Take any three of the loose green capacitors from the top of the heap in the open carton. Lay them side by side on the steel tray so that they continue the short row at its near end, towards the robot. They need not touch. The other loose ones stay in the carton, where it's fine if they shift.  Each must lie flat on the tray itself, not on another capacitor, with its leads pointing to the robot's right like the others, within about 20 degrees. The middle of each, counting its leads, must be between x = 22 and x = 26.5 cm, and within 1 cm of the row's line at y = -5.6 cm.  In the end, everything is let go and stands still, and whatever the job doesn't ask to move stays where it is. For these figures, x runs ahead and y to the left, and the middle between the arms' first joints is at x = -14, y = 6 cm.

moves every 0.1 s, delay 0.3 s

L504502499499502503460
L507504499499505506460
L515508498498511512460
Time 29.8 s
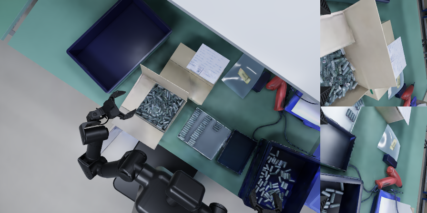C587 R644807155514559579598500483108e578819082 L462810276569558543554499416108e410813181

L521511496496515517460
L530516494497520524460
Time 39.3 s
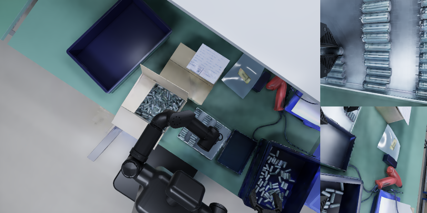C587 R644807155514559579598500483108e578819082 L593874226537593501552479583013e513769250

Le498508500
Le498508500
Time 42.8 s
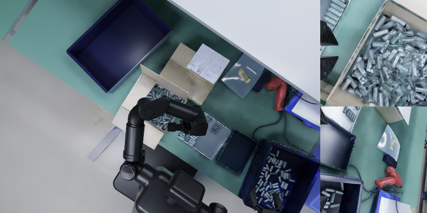C587 R644807155514559579598500483108e578819082 L531838249492598515503485599018e483742262

L442510524497484510500
L443513523497483509500
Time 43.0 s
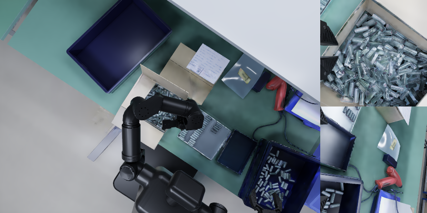C587 R644807155514559579598500483108e578819082 L519837254483598513493486599018e476740262

L446522519497484508500
L449529517496486508500
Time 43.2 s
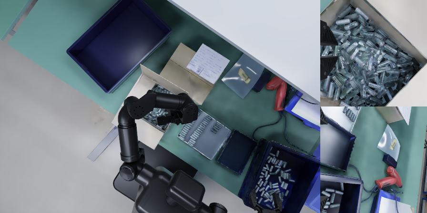C587 R644807155514559579598500483108e578819082 L508838259475597508483487598018e469741263

L458533510496490506500
L466534507498493504500
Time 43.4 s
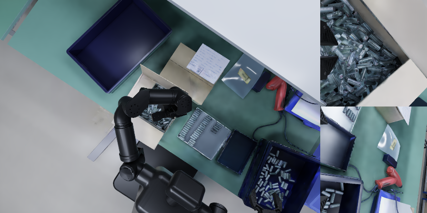C587 R644807155514559579598500483108e578819082 L496841263469595503473488595018e464743264

L476529502498496502500
L483524500498497501500
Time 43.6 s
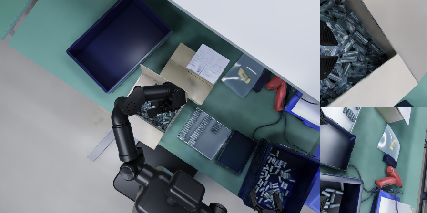C587 R644807155514559579598500483108e578819082 L486847267464593498465488593018e459748265

L491515499
L495509499e500499500
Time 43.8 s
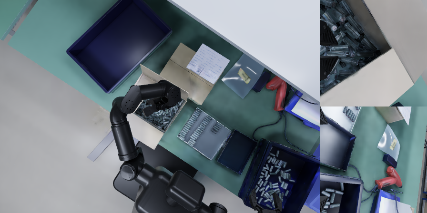C587 R644807155514559579598500483108e578819082 L480854268462592496462488592018e456753265

L499504500e502495500
hold
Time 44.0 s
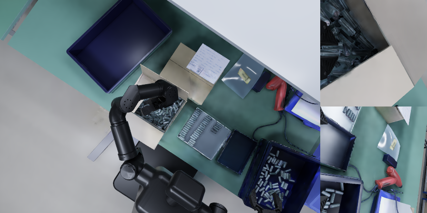C587 R644807155514559579598500483108e578819082 L477858268461592494461489591018e455756265

hold
hold
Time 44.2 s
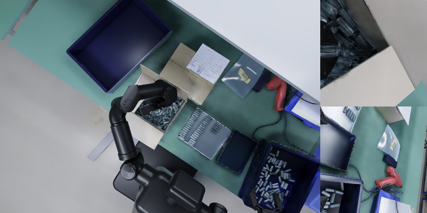C587 R644807155514559579598500483108e578819082 L476860268462592494460490591018e455756265

hold
L499504501
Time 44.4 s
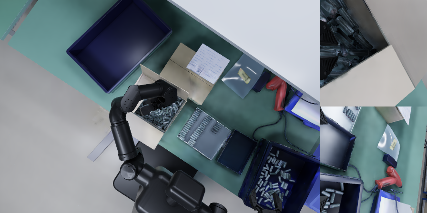C587 R644807155514559579598500483108e578819082 L476860268461592494460489591018e455756265

L497508502
L497510500500501499500
L497509500
L498507498e502499500
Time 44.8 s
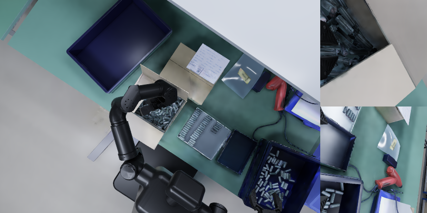C587 R644807155514559579598500483108e578819082 L476861269461592494460489591018e455756265

L498506499e504497500
L498503500
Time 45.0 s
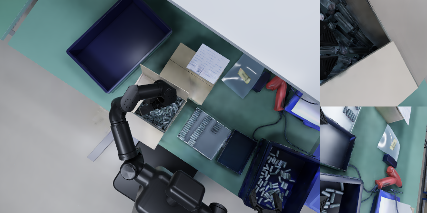C587 R644807155514559579598500483108e578819082 L475863269462592495461489591018e454757265

L498502500
L499501500500500500490
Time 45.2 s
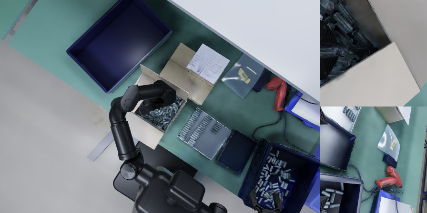C587 R644807155514559579598500483108e578819082 L475864269462592494461490591018e454757265

L500501499500500500490
L500501499500499500493
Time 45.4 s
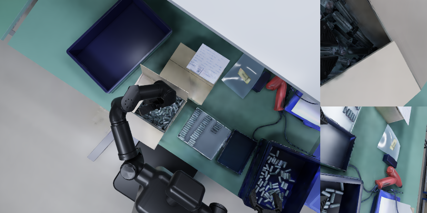C587 R644807155514559579598500483108e578819082 L474865269462592495461489591018e455757266

hold
hold
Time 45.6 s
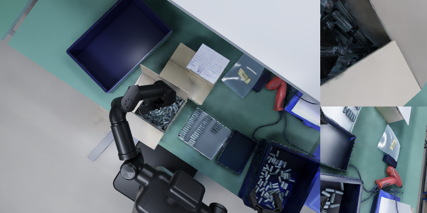C587 R644807155514559579598500483108e578819082 L474865269462592495461489592014e455757266

hold
L500501499499500500504
